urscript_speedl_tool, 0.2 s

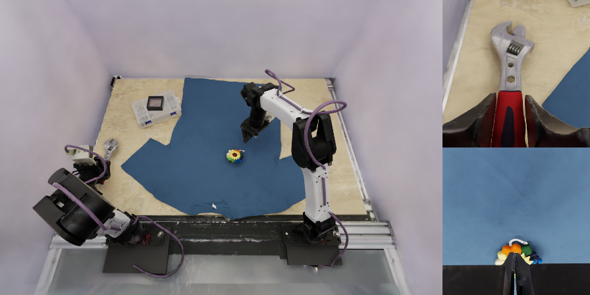R 111 796 473, 1 100 -1, 68 -1 -74, 0. L -457 796 367, -7 35 94, 100 -4 8, 30. Camera 855, 0 88 48, 100 0 0

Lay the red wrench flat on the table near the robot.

speedl(in_tool([0.000, 0.000, 0.000, 0.00, 0.00, 0.00]), a=5) # right
rq_move(255) # right
speedl(in_tool([-0.016, -0.009, 0.013, 0.00, 0.00, 0.00]), a=5) # left
rq_move(255) # left
